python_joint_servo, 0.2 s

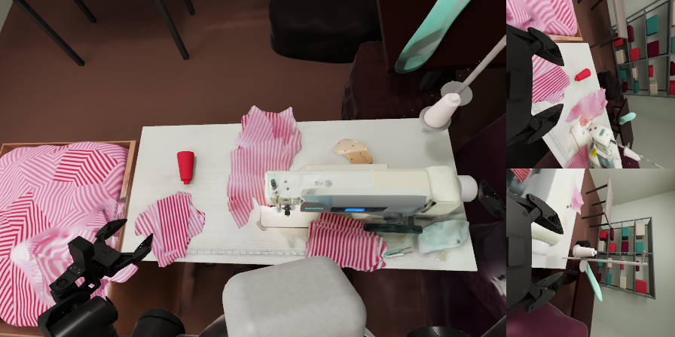R joints 11 -20 -56 -125 -8 47 63, 404 -523 307, 92 19 -35, 22 -97 4, 92. L joints 33 9 60 -141 1 44 -76, 276 437 235, 75 -32 -58, -41 -91 -3, 92. Camera 150 -9 1072, 34 13 -93, 3 -99 -13
right.servo_j([0.196, -0.341, -0.973, -2.180, -0.141, 0.823, 1.106])
right.gripper.move(0.092)
left.servo_j([0.571, 0.156, 1.040, -2.461, 0.017, 0.774, -1.331])
left.gripper.move(0.092)

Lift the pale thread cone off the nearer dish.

right.servo_j([0.054, -0.337, -0.792, -2.204, -0.076, 0.961, 0.915])
